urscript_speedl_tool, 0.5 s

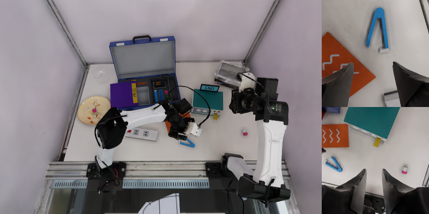R 302 677 398, -17 72 68, 97 1 24, 23. L 80 885 354, 46 86 -20, -45 3 -89, 64. Camera 962, -2 86 50, 100 3 0

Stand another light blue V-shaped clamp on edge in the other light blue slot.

speedl(in_tool([0.001, 0.000, 0.001, 0.00, 0.01, -0.01]), a=5) # right
rq_move(182) # right
speedl(in_tool([0.005, -0.005, 0.009, -0.02, 0.00, 0.04]), a=5) # left
rq_move(62) # left
